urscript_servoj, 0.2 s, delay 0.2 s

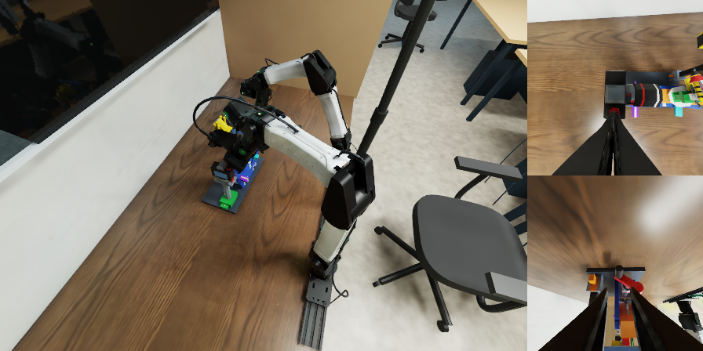R joints -11 120 93 -68 -30 82, 392 -242 87, 3 50 -87, -100 7 0, 29. L joints -29 93 91 -61 -13 -23, 360 93 237, 50 -2 -86, -5 -100 -1, 0. Camera 117 508 782, 19 -59 -79, -95 -31 0
servoj([-0.1991, 2.0872, 1.6309, -1.1838, -0.5275, 1.4227]) # right
rq_move(177) # right
servoj([-0.5133, 1.6206, 1.5958, -1.0692, -0.2220, -0.3996]) # left
rq_move(255) # left

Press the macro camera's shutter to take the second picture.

rq_move(175) # right
servoj([-0.5133, 1.6192, 1.5865, -1.0613, -0.2206, -0.3993]) # left
